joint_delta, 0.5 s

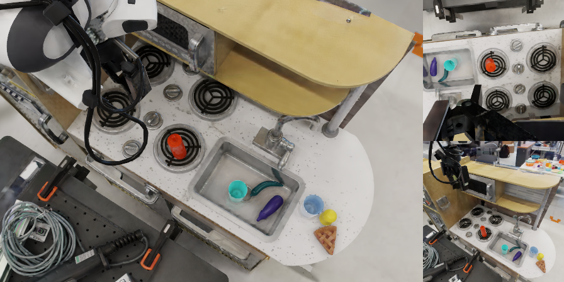R joints -1 -6 7 -133 0 124 9, 478 50 434, -6 -1 -100, 6 100 -1, 88. Camera 287 -270 1078, 29 19 -94, 56 -83 0

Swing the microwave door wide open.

R494645457503571824276500
